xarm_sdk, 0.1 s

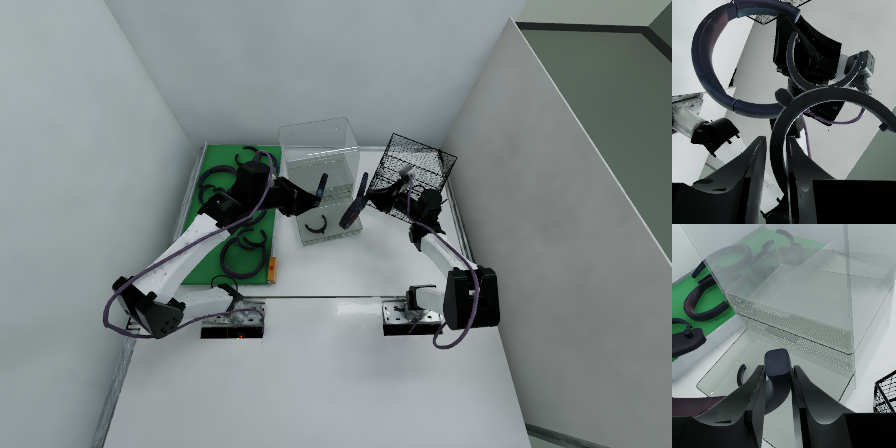R 331 -152 249, 64 77 -1, 74 -62 -27, 16. L 241 32 343, 47 -74 -48, 44 -28 85, 12. Camera -164 1 964, 47 -4 -88, -2 -100 4
right.set_servo_cartesian([331.3, -152.0, 249.1, -92.1, -74.6, -37.6])
right.set_gripper_position(148)
left.set_servo_cartesian([241.4, 32.0, 342.9, 119.5, 11.0, 38.7])
left.set_gripper_position(109)

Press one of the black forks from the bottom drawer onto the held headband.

right.set_servo_cartesian([286.7, -85.1, 250.1, -73.7, -72.4, -34.7])
right.set_gripper_position(0)
left.set_servo_cartesian([243.0, 27.1, 341.0, 119.0, 10.2, 38.3])
left.set_gripper_position(0)
